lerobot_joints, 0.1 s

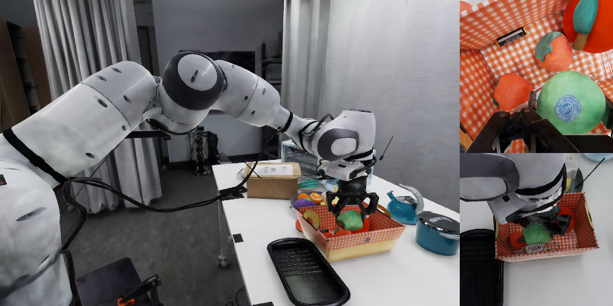R joints 12 56 -35 -73 35 122 114, 748 -145 101, 5 0 -100, 64 -77 3, 64. Camera 84 -421 508, 58 77 -26, 79 -61 -4
{"j1.pos": 12.4, "j2.pos": 55.9, "j3.pos": -35.0, "j4.pos": -72.6, "j5.pos": 34.5, "j6.pos": 122.3, "j7.pos": 113.8, "grip.pos": 73}

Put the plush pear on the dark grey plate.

{"j1.pos": 18.3, "j2.pos": 48.8, "j3.pos": -35.9, "j4.pos": -78.3, "j5.pos": 31.8, "j6.pos": 127.7, "j7.pos": 107.8, "grip.pos": 27}
